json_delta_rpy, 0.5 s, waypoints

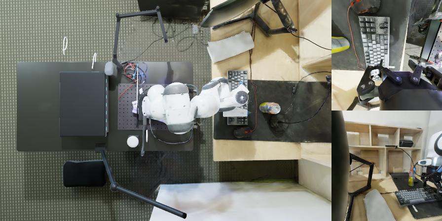R 384 48 121, 0 0 -100, -100 0 0, 88. Camera 4 -25 1945, 0 0 -100, 100 1 0

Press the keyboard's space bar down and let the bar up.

{"arm": {"position": {"x": 4.4, "y": 0.0, "z": -0.2}, "rotation": {"roll": -0.2, "pitch": -0.2, "yaw": 0.0}}}
